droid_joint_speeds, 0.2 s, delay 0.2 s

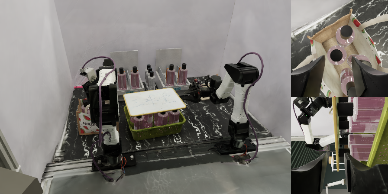R joints 4 102 30 72 -79 92, 268 -114 166, 13 99 -1, -3 0 -100, 33. L joints -2 66 60 -50 -45 -46, 262 397 203, 41 70 -58, 86 -51 1, 48. Camera -653 264 776, 83 -14 -54, -16 -99 0

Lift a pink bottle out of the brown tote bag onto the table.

[0.01, -0.01, -0.01, -0.01, 0.00, 0.00, 0.64, 0.01, 0.00, 0.00, 0.01, 0.00, 0.01, 0.48]
